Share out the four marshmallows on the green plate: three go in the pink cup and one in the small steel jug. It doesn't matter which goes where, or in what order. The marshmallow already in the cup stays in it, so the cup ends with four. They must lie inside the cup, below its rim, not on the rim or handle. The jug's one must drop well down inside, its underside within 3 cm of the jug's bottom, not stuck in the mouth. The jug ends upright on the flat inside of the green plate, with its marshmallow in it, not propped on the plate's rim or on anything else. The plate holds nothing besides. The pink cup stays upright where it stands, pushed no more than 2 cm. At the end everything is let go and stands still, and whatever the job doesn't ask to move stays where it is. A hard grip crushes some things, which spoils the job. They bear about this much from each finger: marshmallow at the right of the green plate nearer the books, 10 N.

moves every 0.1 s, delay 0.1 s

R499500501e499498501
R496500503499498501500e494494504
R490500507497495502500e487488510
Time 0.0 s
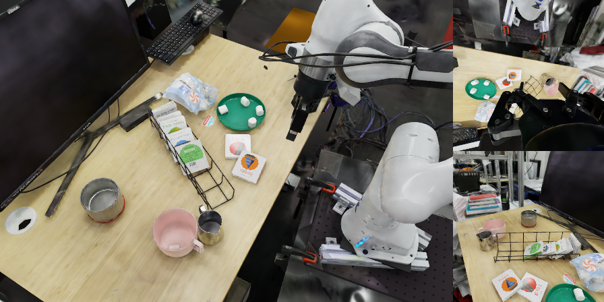C555 R542682392481596479471474408088e657614342

R484500512496492503500e478479516
R476501519494489504500e466470524
R468502527493487504500e453463532
R463506535492486504500e441458538
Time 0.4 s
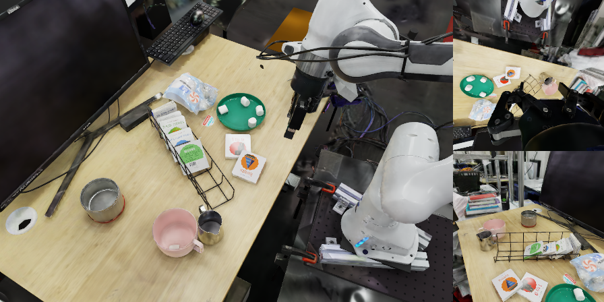C555 R540683395479594475479471407088e653611345

R459512545493485505500e429456542
R457519554495485505500e418458544
R457527563497485504500e409463545
R458534571500485504500e401470546
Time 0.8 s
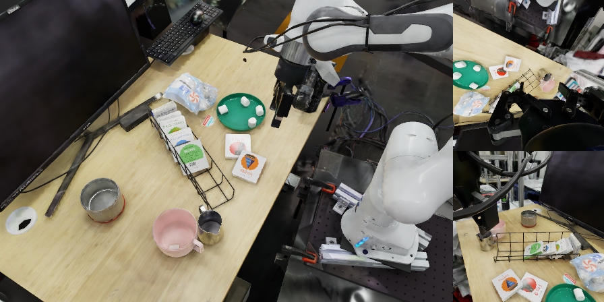C555 R531687406476591467494464407088e638601355

R461541579503485503500e395478545
R466548586506484502500e391487543
R471552591509483501500e388497540
R477554594512483499500e388507536
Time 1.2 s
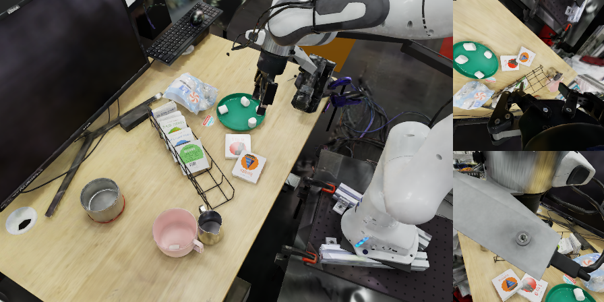C555 R522698427476591466509467406088e614595367

R483554595515482497500e391517532
R488553594516481496500e396525528
R493549592517479495500e402532523
R496542589519479494500e408537518
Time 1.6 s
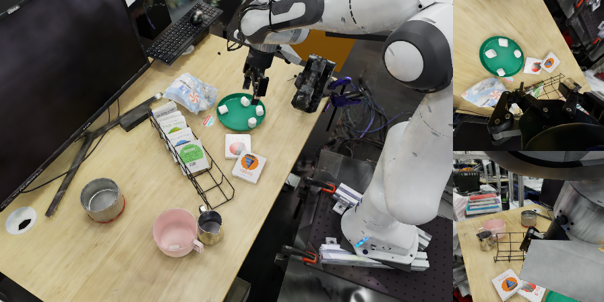C555 R520714451482595475524479405088e588597376

R497535583519479492500e417540513
R497528575518479492500e427541510
R497522566516480492500e437540508
R497516557513483493500e448536506
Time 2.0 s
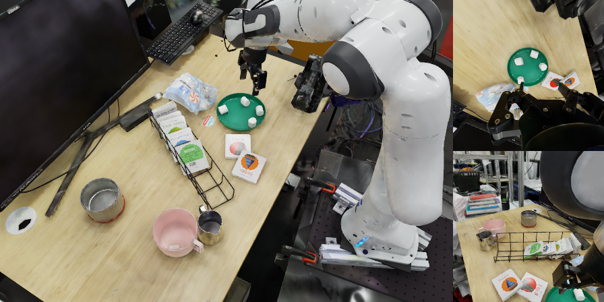C555 R521724473492599489542493409088e567606380

R497511546511486494500e459531504
R496506534508490496500e471523503
R495502522505494498500e482515502
R495500514503496499500
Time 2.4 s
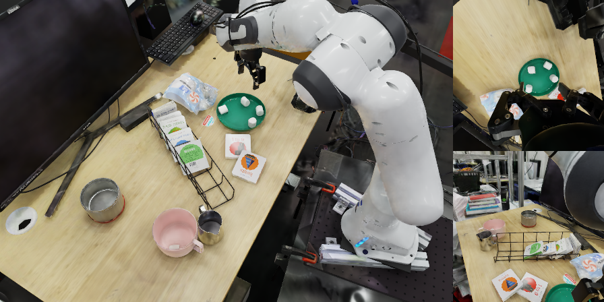C555 R522728484500600498553498415088e556613381

R496498510502498500500
R496497508
R497497507
R497498507
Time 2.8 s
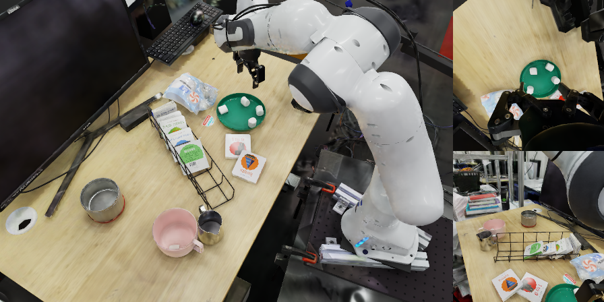C555 R522728485501600499554499416088e554615381

R497499505
R498500503
hold
hold
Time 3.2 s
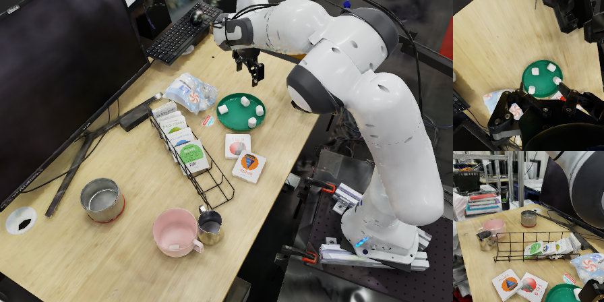C555 R521728487500600500555500416088e554616381

hold
hold
hold
hold
R499509502501498501460
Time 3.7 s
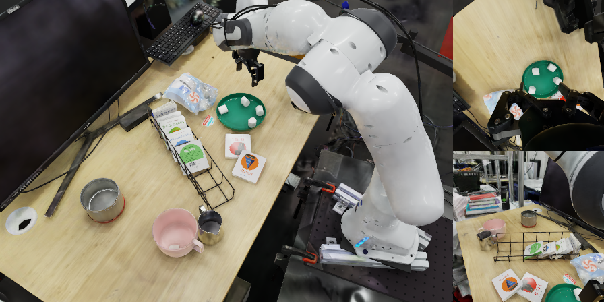C555 R521728487500600500555500416088e553616382

R498518505502496501460
R499528506502495500460
R500536506502494500468
R501540505502494500478
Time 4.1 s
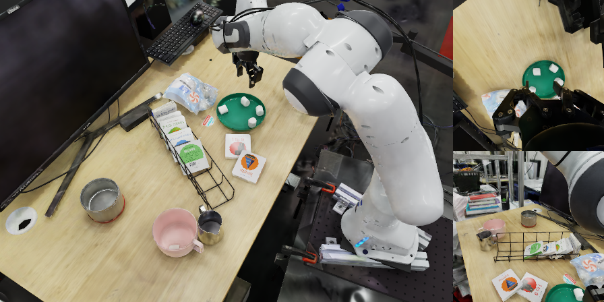C555 R520732487500600501558501419060e552618382

R501540505502494500488
R501536505501496500500
R501531504
R500528504
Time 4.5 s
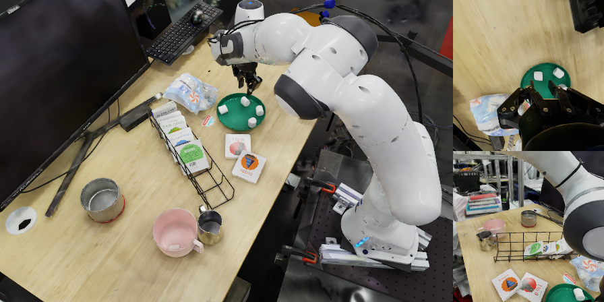C555 R521743488501600501562500422043e548623385

R499526505
R498526505
R498527505
R497527506
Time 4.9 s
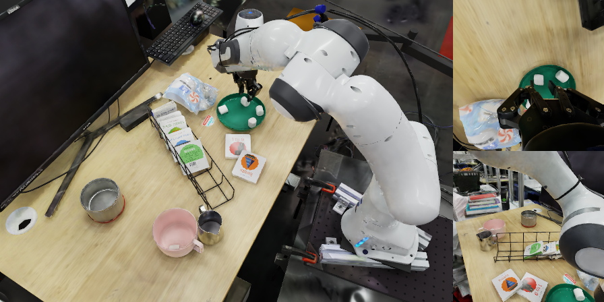C555 R521750487501600500563500422043e546626387

R497526506
R497519506502500501479
R497511506502500502479
R497505506502500502482
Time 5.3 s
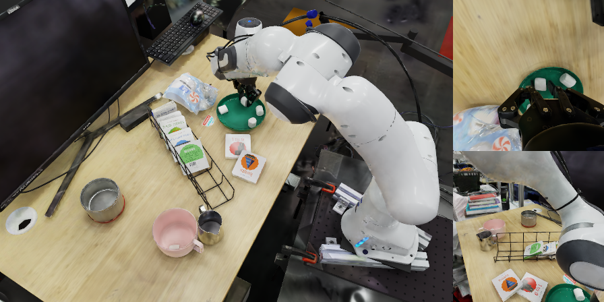C555 R521758488502600501563500422030e544630389

R497501505501500502492
R497501505
R497501504
R498501503
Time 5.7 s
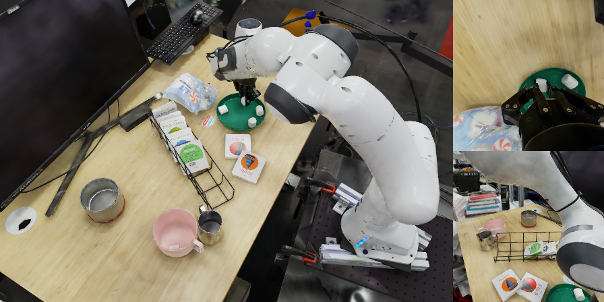C555 R521758488501600501563500422022e544630389

hold
hold
R499499499
R499498498
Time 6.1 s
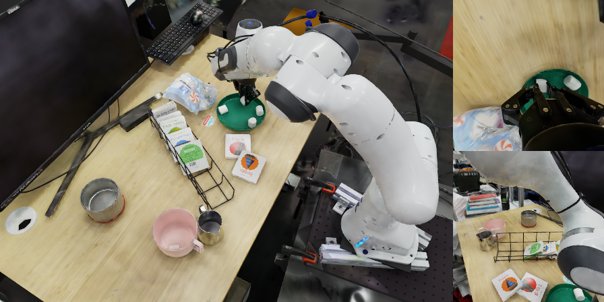C555 R521759489500600502563501422022e544630390

R499489492
R498480486498500500500
R500461482497500499500
R503445478495500498500
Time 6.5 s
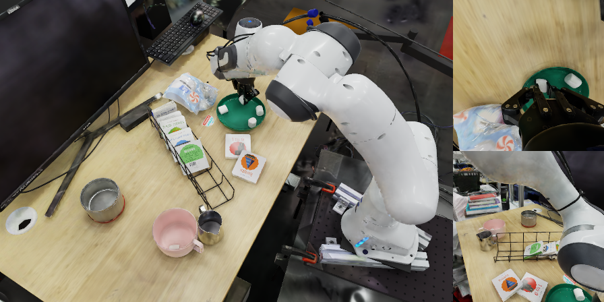C555 R519755489499600502564502423022e546628389

R507432479495501498500
R508427481496502498500
R509427483497503498500
R510431484497503498500
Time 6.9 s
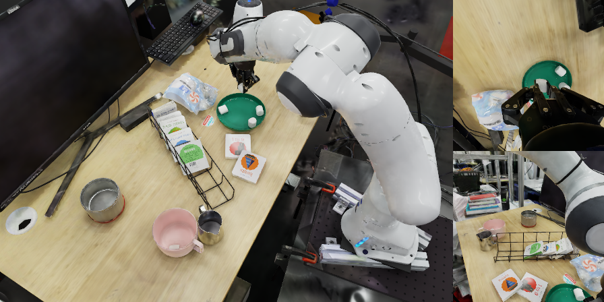C555 R518735488499600501565501424022e551619384

R508455487498503498500
R507477491499503498500
R507495491499504497500
R509503491499504496500
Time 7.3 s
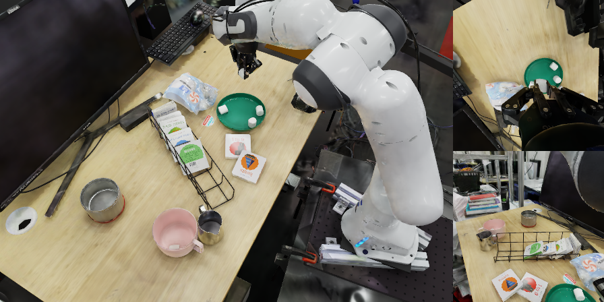C555 R518722488496600501565503424022e556613381

R509504491499503496500
R508503492499503496500
R507502493499503496500
R507502493499503496500
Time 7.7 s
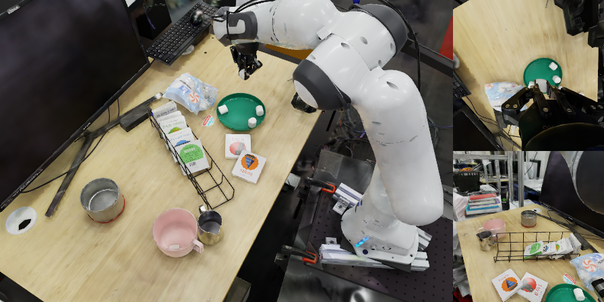C555 R518723487497600500564502424022e557613381

R506501494499502497500
R504500495
R503500497
R502500499
